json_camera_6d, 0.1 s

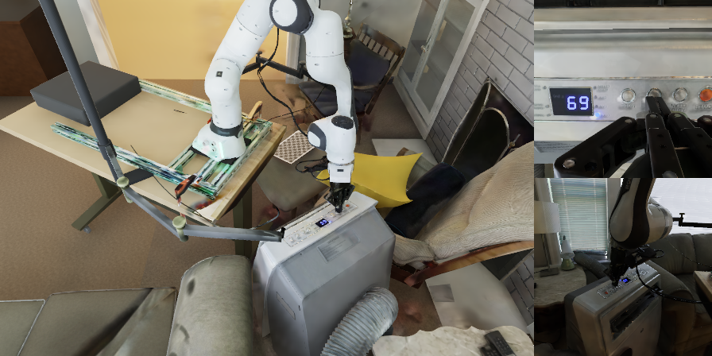R 259 110 1200, 8 83 55, 83 -37 43, 0. Camera 1298, 0 -70 -72
{"arm": {"position": [0.259, 0.110, 1.200], "rotation": [-0.558, -0.420, 0.715, 0.826, -0.367, 0.429], "gripper": 0.000}}

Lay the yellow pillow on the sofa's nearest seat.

{"arm": {"position": [0.250, 0.052, 1.186], "rotation": [-0.551, -0.499, 0.669, 0.826, -0.440, 0.352], "gripper": 0.040}}
